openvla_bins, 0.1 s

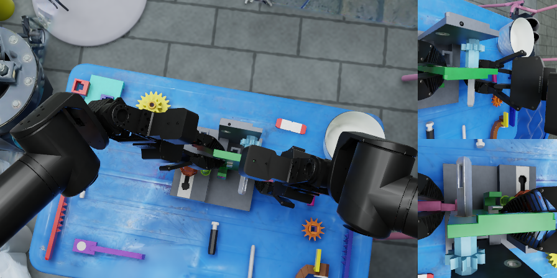R 104 74 1058, -36 9 93, 20 -96 17, 14. L 13 33 1013, 72 29 63, -20 96 -21, 8. Camera 1089, 0 -21 -98

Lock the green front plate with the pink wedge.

128 128 128 128 128 128 0 128 128 128 128 128 128 0
